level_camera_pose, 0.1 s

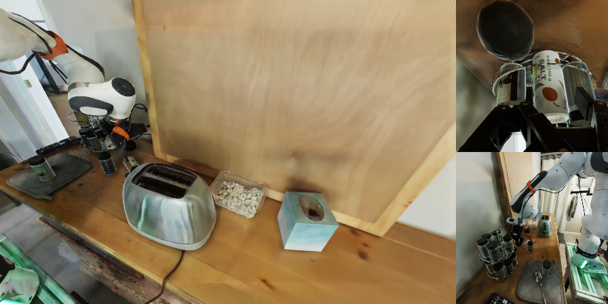R -502 451 714, -54 77 35, -56 -2 -83, 54. Camera 542, 4 58 82, 100 -7 0
R374613428446577535444498417054

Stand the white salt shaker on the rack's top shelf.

R373616430447577535444499417054
